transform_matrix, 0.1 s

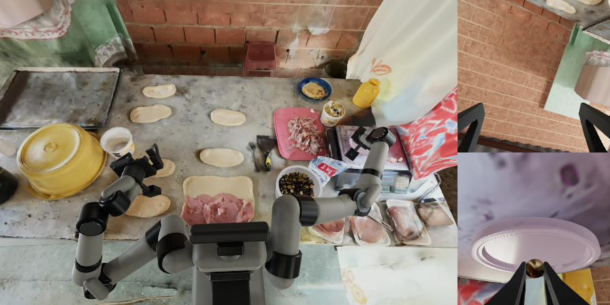R 466 -642 142, 34 -39 -86, 75 66 0, 16. L 275 255 445, 94 -1 -34, -11 94 -33, 89. Camera -133 16 1102, 51 -3 -86, -5 -100 1
right matrix: -0.565 0.753 0.339 0.466 0.643 0.658 -0.392 -0.642 -0.518 -0.003 -0.855 0.142; gripper: 0.016
left matrix: -0.324 -0.109 0.940 0.275 -0.345 0.939 -0.010 0.255 -0.881 -0.327 -0.342 0.445; gripper: 0.089

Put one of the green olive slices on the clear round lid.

right matrix: -0.564 0.753 0.337 0.466 0.642 0.657 -0.394 -0.643 -0.519 -0.006 -0.855 0.140; gripper: 0.014
